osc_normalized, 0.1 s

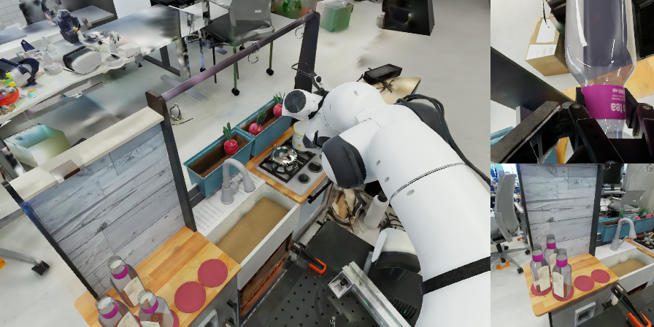R 625 -637 175, 15 -76 -63, -89 17 -41, 40. Camera 153 295 919, 48 -52 -71, -74 -68 0

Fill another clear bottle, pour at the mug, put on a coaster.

[-0.002, 0.000, 0.002, 0.000, -0.005, -0.003, 1.00]
